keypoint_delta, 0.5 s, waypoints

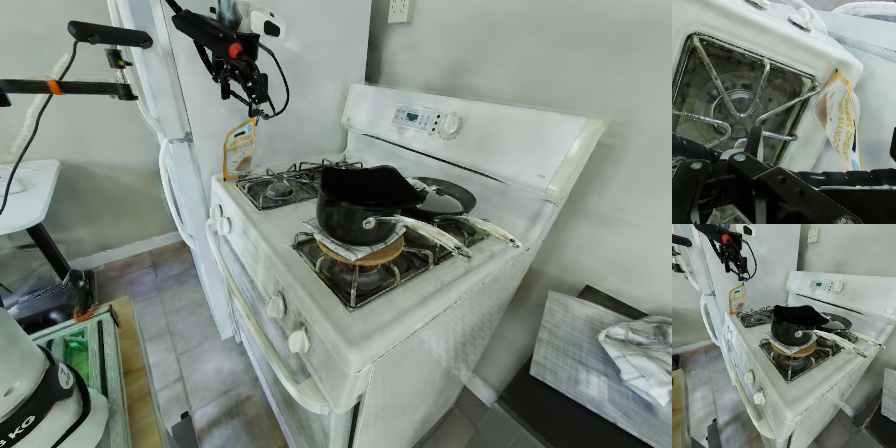R -228 109 691, -22 94 26, -81 -33 50, 88. Camera 349, 2 52 85, 100 -4 0

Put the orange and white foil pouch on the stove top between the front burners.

R489505591496498523483491490
